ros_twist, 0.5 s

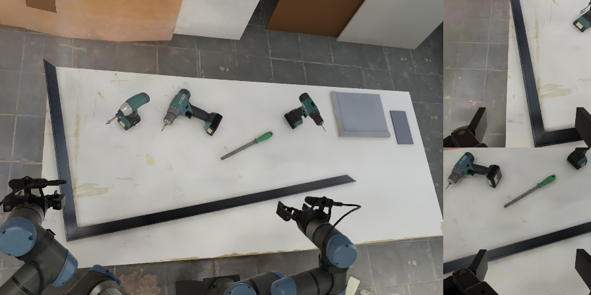R 302 -420 483, 55 -3 -83, -12 -99 -4, 88. L 381 359 419, 49 -1 -87, -1 -100 1, 87. Camera 145 193 1604, 29 -31 -90, -9 -95 30

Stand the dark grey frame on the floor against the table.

right_twist: {linear: {x: -0.063, y: -0.028, z: 0.039}, angular: {x: 0.01, y: -0.06, z: -0.09}}
right_gripper: {position: 0.088}
left_twist: {linear: {x: 0.000, y: 0.000, z: 0.000}, angular: {x: 0.00, y: 0.00, z: 0.00}}
left_gripper: {position: 0.087}
